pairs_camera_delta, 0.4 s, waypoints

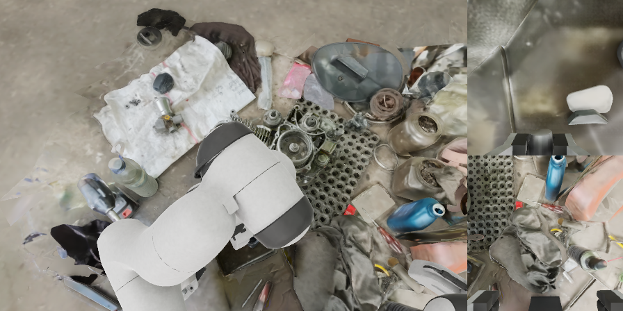R 443 294 605, 1 32 95, 82 54 -19, 77. L -34 250 1038, -28 44 85, 43 85 -30, 19. Camera 1113, 0 -33 -95

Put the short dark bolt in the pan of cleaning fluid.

L: position x=+1 y=+4 z=+17 rotation rx=+0.1 ry=+0.0 rz=-0.3 grip=-13
